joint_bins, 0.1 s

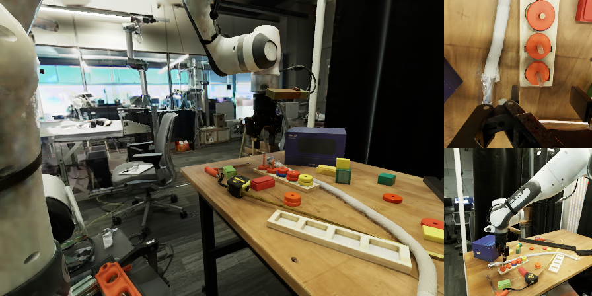R joints 13 22 0 -107 1 129 -69, 617 147 95, 1 0 -100, -99 15 -1, 56. Camera 63 -302 246, 62 75 -22, 76 -65 -3

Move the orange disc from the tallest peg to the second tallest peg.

128 130 128 128 128 130 128 175
